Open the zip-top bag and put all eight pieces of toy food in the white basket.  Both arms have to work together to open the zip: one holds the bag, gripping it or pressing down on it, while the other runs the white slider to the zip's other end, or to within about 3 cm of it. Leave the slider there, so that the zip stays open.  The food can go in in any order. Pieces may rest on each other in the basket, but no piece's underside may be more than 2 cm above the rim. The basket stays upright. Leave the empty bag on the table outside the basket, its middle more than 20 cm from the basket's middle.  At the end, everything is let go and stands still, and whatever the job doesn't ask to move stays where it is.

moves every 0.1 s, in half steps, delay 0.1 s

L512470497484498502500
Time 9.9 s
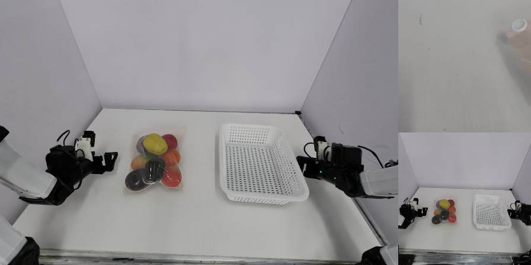C542 R605639363499561579401489507095 L411635370512539591599492490095

L524438495468496501500
L534402494454494503500
L536386494448492504500
L529434473430488506500
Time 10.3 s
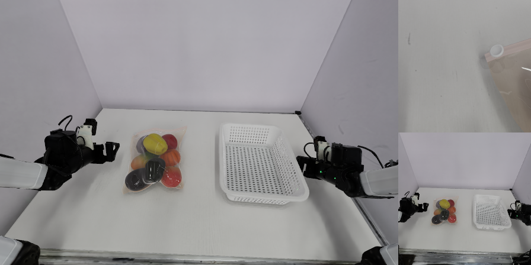C542 R605639363499561579401489507095 L416620373514544589599491489095

L525482451413486509500
L534504440411484510500
L544506439415484511500
L554526440419484511500
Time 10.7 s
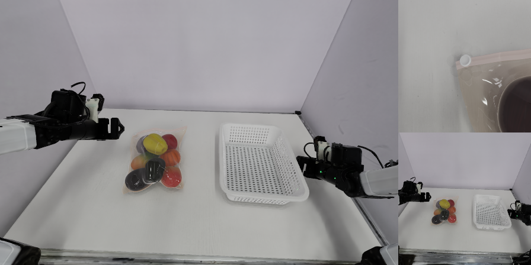C542 R605639363499561579401489507095 L425606373512566574599489493095

L560538439423484512500
L538534446441486512500
L541528449447484512500
L543518453449484512500
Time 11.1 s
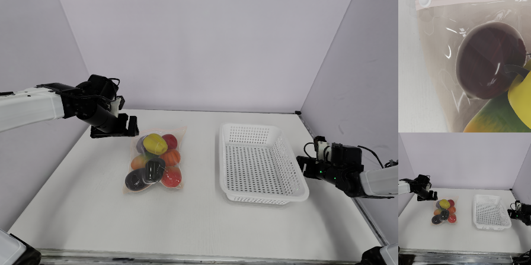C542 R605639363499561579401489507095 L437609368509587549600491498095

L541508467459486510500
L553510466457488509500
L554512458451488509500
L546506463457488509500
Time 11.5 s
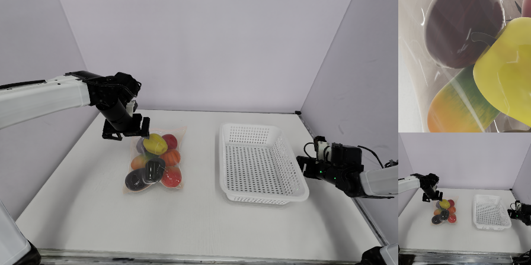C542 R605639363499561579401489507095 L447611366505595532600494503095

L556508460452490507500
L559514447447490508500
L545506455454492507500
L531522454463492508500
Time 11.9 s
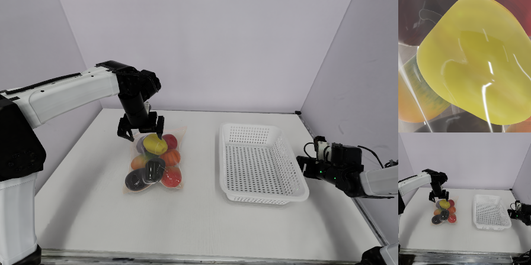C542 R605639363499561579401489507095 L458612366503599515600496506095

L511532449467494510500
L502538460477494507500
L499546476484494504500
L496536482490496503500
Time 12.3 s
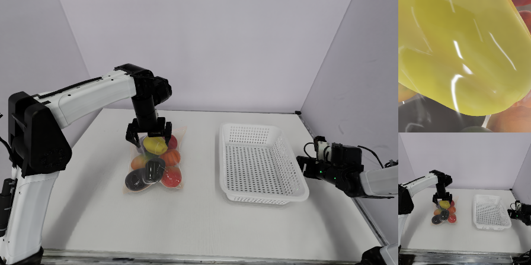C542 R605639363499561579401489507095 L462617361500600502600499509095

L497538486494498503500
L501530494
L501532494
L501518494
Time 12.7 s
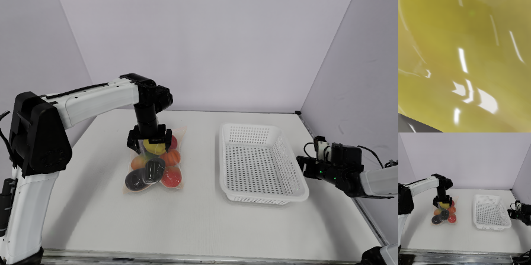C542 R605639363499561579401489507095 L462623360499600499600501509095

L497516492
L497522492
L497526492
L497530492
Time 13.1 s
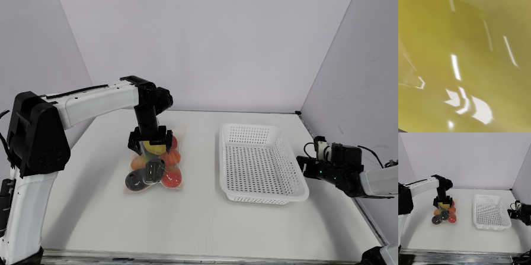C542 R605639363499561579401489507095 L462624360500600500600500509095

L497536492
L497540492494498503500
L497540492494498503500
L497540492492498503500
